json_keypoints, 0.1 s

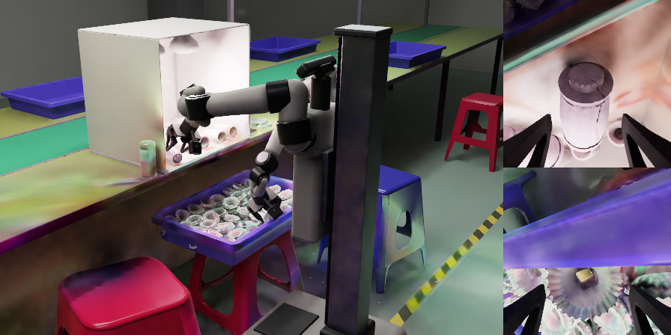R 306 -160 -193, -4 -52 -86, 44 76 -48, 68. L 591 22 58, 56 9 -83, 31 90 31, 60. Base. Camera -787 1537 729, 53 -77 -34, -82 -57 0
{"right": {"points": [310.5, -98.2, -90.5, 286.6, -193.8, -172.1, 325.1, -126.4, -214.4]}, "left": {"points": [524.1, 10.9, 156.8, 603.3, 57.7, 70.0, 578.8, -14.0, 45.5]}, "base": [0.0, 0.0, 0.000]}

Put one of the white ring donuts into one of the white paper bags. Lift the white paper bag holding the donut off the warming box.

{"right": {"points": [310.2, -102.9, -97.9, 286.6, -198.0, -179.8, 324.5, -131.7, -221.4]}, "left": {"points": [531.7, 10.0, 144.6, 610.5, 55.3, 57.3, 586.7, -14.1, 33.7]}, "base": [-0.2, -0.1, 0.000]}
